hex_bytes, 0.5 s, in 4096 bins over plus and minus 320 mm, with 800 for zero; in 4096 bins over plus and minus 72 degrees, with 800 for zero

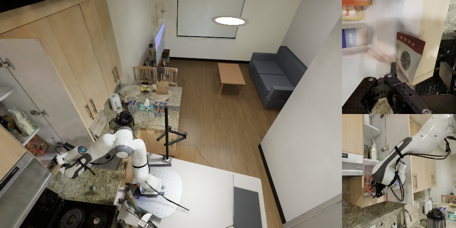R -892 1175 650, -80 60 0, 60 80 -1, 64. Camera 1858, 0 69 72, 100 0 0

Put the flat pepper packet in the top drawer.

7FB7E6851853844805C44
